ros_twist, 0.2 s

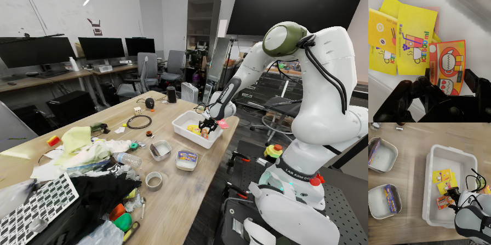R 469 -227 29, 14 7 -99, -89 -43 -15, 57. Camera 276 507 657, 37 -72 -59, -87 -48 3

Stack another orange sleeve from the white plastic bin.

twist: {linear: {x: -0.007, y: -0.011, z: 0.144}, angular: {x: -0.01, y: 0.06, z: -1.61}}
gripper: {position: 0.045}
